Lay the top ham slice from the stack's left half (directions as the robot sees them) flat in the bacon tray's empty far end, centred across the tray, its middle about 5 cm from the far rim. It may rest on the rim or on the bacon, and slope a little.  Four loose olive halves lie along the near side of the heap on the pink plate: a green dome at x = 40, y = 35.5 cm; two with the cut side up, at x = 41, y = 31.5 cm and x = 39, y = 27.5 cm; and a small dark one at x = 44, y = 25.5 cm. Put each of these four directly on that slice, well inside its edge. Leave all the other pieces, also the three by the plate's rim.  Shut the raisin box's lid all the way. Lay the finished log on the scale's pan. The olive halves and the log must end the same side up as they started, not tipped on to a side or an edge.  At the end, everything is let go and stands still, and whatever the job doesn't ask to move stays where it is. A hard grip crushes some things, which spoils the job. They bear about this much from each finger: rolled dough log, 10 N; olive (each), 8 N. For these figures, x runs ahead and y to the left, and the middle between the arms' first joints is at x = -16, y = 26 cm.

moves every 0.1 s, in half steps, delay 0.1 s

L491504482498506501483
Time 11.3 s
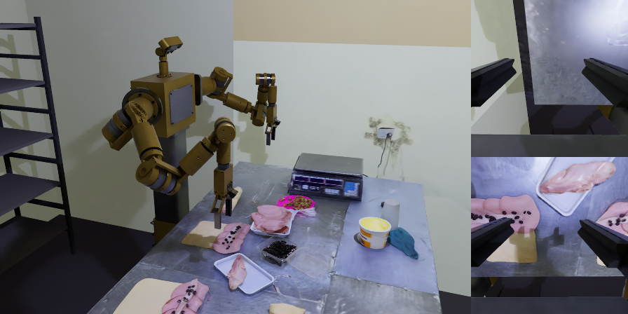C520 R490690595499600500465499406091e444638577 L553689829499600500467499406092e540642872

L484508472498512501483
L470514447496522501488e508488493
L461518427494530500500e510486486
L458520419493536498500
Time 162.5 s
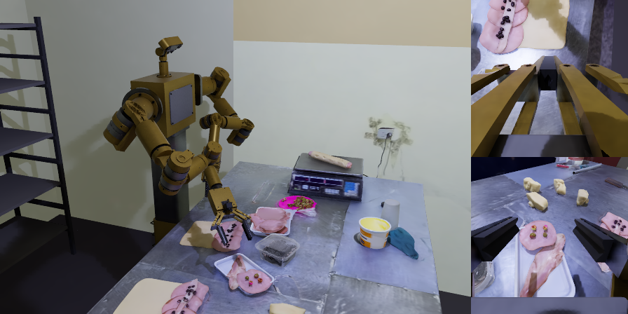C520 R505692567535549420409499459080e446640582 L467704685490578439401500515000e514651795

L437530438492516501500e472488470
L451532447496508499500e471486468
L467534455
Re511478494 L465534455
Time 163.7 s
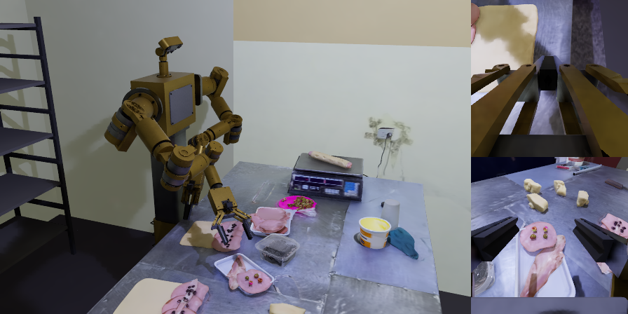C520 R505691567535549420409499459080e448636582 L447719662484575436403500524000e500641779

Le494516506
Le494514506
L500502500
L501502497
L503502497
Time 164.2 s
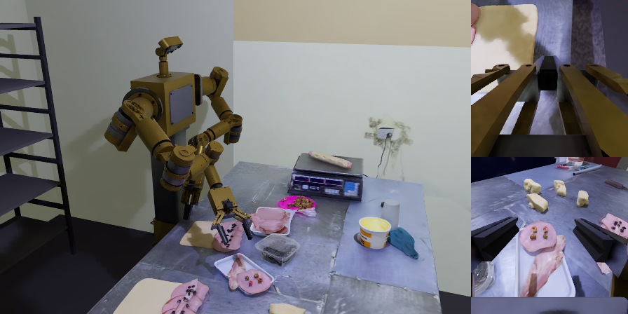C520 R505691567535549420409499459080e448635582 L447719662484575436403500525000e500640779

L506504498
L504504499
L503504497e497508503
L503504497e497508503
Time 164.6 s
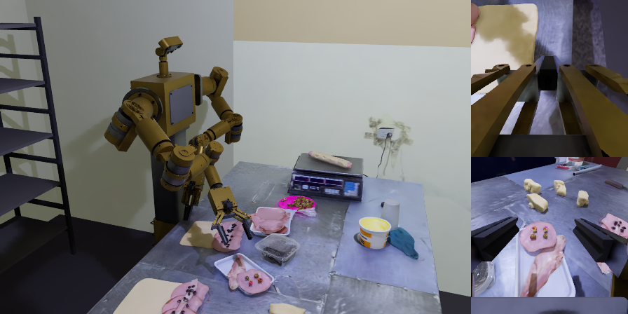C520 R505691567535549420409499459080e448635582 L447720661484575436403500525000e501639778

hold
L502502499
L504504499
L503504497
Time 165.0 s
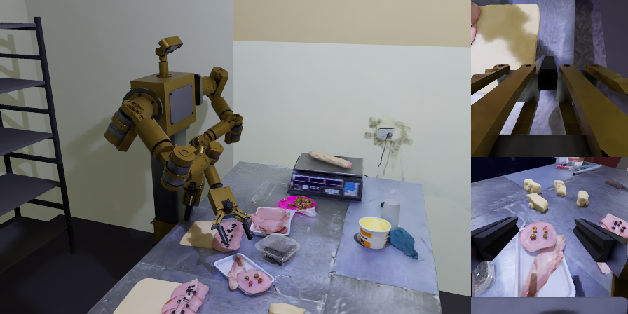C520 R505691567535549420409499459080e448635582 L448720661484575436403500525000e501639778

L503504497
L504504499
L504502499
L503504497
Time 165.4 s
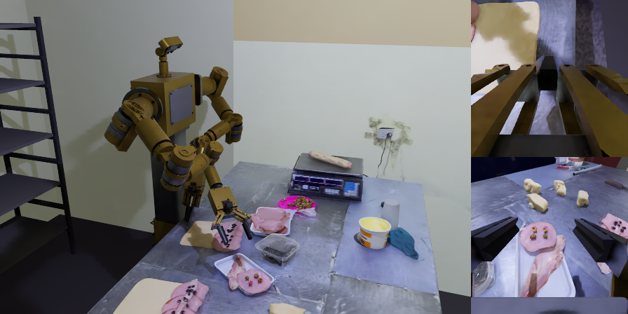C520 R505691567535549420409499459080e448635582 L448721661484575436403500525000e501639778

L501504497
L502506499
L500506500
L500504500
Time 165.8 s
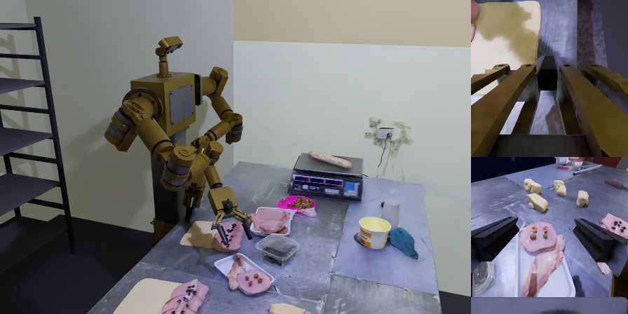C520 R505691567535549420409499459080e448635582 L449722660484575436403500525000e501639778

L500504500
L500506500
L500506500
L500504500
L500504500
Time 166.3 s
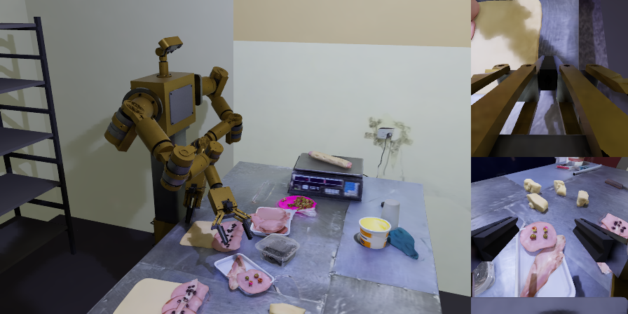C520 R505691567535549420409499459080e448635582 L449723660484575436403500525000e500639778

L500506500
L500506500
L500504500
L500500500
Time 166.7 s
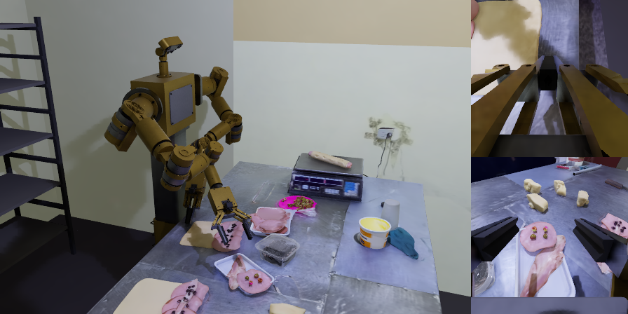C520 R505691567535549420409499459080e448635582 L449723660484575436403500525000e500639778

hold
L500500500
L499498498
hold
L504500501
L508500499
L513498500
L513498502
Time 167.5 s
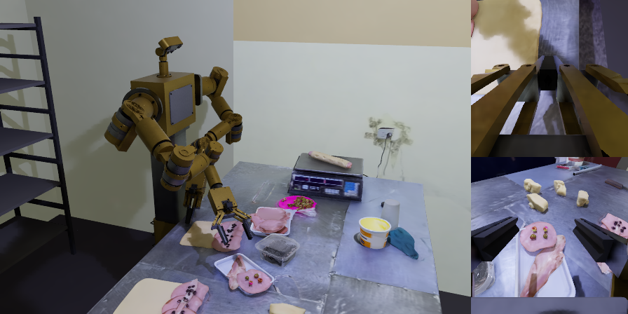C520 R505691567535549420409499459080e448635582 L449723660483575436403500525000e501639778

L513500500
L513502500
L511500500
L511500500
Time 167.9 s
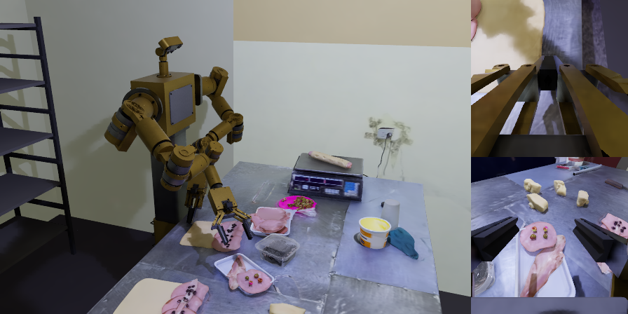C520 R505691567535549420409499459080e448635582 L451723660483575436403499525000e502639778

L509500501
L509500501
L511502500
L511502500
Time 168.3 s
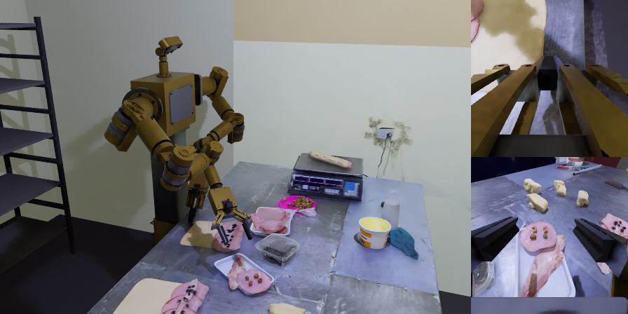C520 R505691567535549420409499459080e448635582 L452723661483575436403499525000e503639779

L509502501
L509502501
L508500499
L508500499
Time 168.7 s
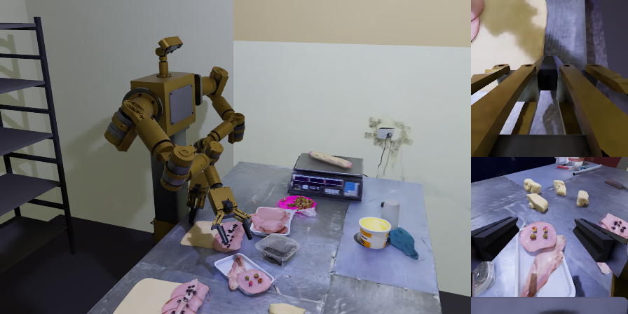C520 R505691567535549420409499459080e448635582 L453723661483575436403499525000e504639779

L509502501
L509502501
L509500501
L509500501
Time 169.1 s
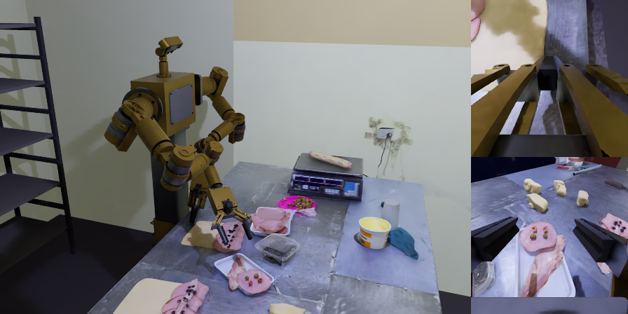C520 R505691567535549420409499459080e448635582 L454723661483575436403499525000e504638779

L508500499
L506500500
L508500499
L509502501
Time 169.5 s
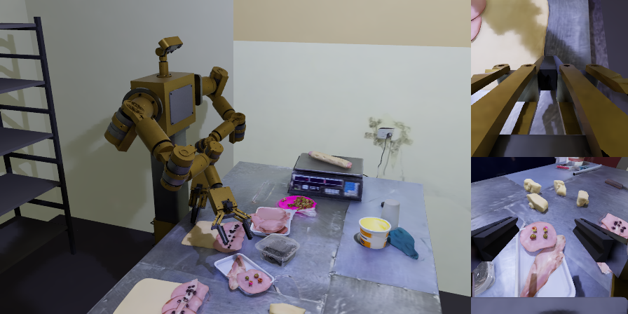C520 R505691567535549420409499459080e448635582 L455723661483575436403499525000e505638779

L507500502
L504500501
hold
hold
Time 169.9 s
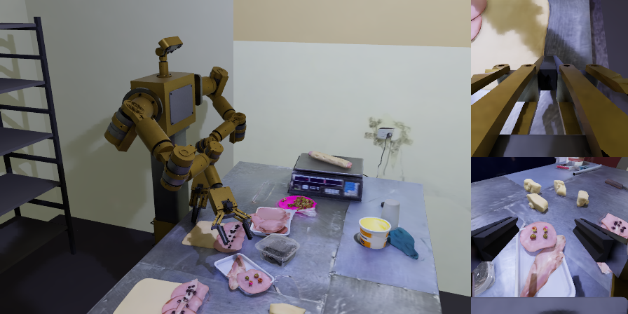C520 R505691567535549420409499459080e448635582 L456723661483575436403499525000e506638780

hold
L500500500
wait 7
L498490505
L495478508
L503464514
L509454518
L512458517
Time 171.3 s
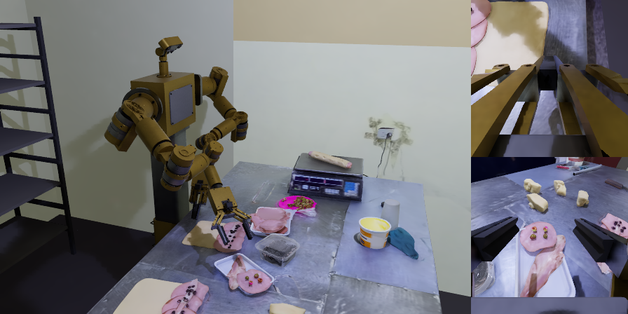C520 R505691567535549420409499459080e448635582 L456718664484576437403500525000e508636780

L511464513
L506480506
L502494499
hold
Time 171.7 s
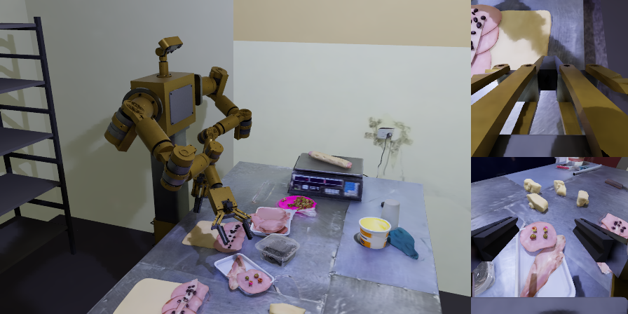C520 R505691567535549420409499459080e448635582 L458712666484576437403500525000e513634782

hold
L511492513502498499540
L523484528504494501540
L542474546506490500540
L556466561506486500540
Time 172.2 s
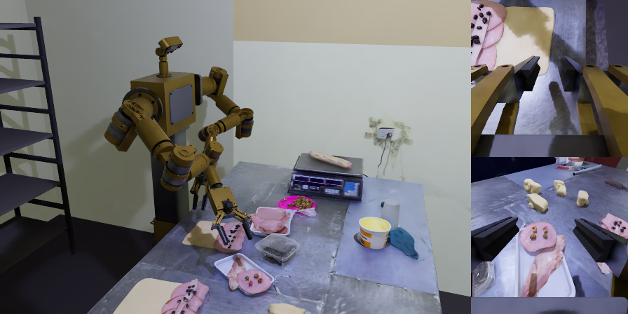C520 R505691567535549420409499459080e448635582 L461710670486577438402500522035e516632783

L568458571508484499538
L576456581510482498525
L577452583510482498509
L577452583511482500500
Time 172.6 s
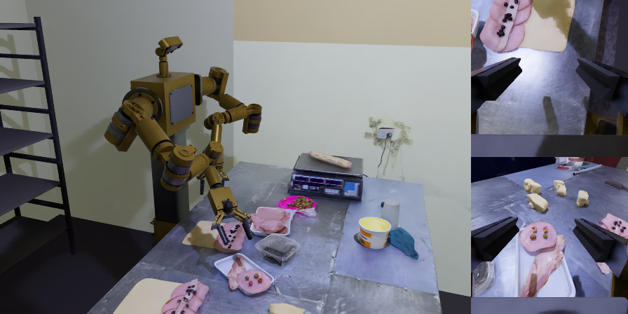C520 R505691567535549420409499459080e448635582 L476702687494582443400499509079e527627790

L573456574510482498500
L565460564508484497500e531486533
L547468547506490498500e521498529
L529480534504492501500
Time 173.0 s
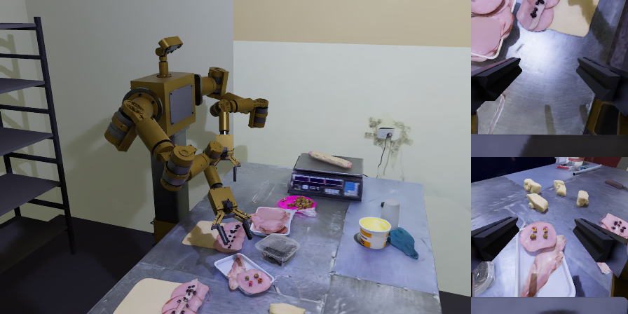C520 R505691567535549420409499459080e448635582 L490693702502586449400500496079e536622797

L515488518
L503496503
hold
hold
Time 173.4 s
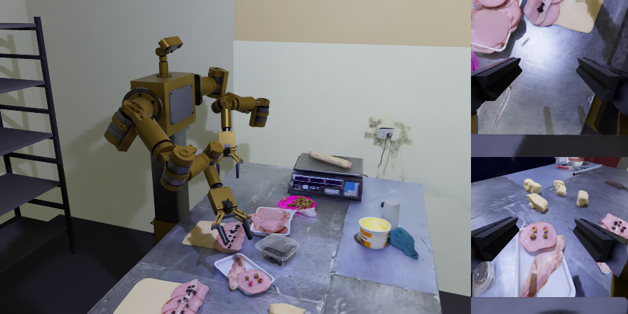C520 R505691567535549420409499459080e448635582 L493692706503587450400500494079e537622799

hold
hold
hold
hold
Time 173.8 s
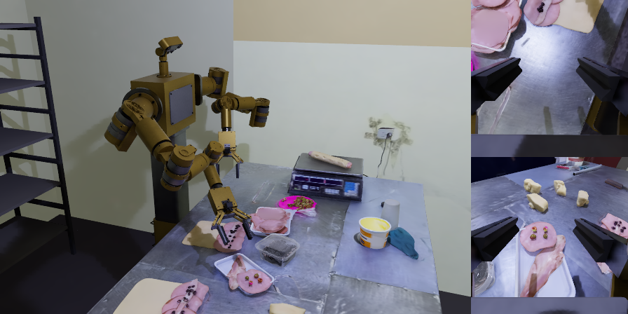C520 R505691567535549420409499459080e448635582 L493692706503587450400500494079e537622799

hold
hold
hold
hold
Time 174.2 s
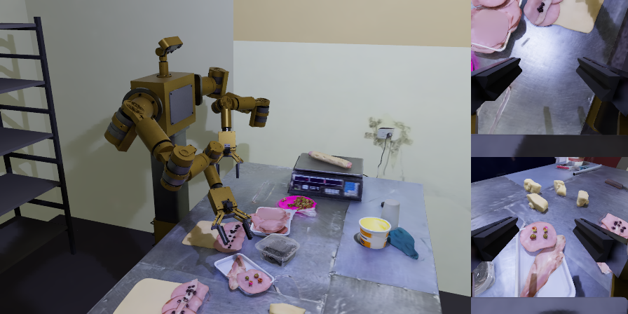C520 R505691567535549420409499459080e448635582 L493692706503587450400500494079e537622799

hold
hold
hold
hold
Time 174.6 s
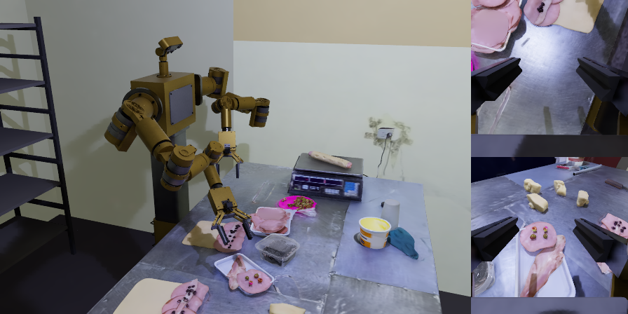C520 R505691567535549420409499459080e448635582 L493692706503587450400500494079e537622799

done
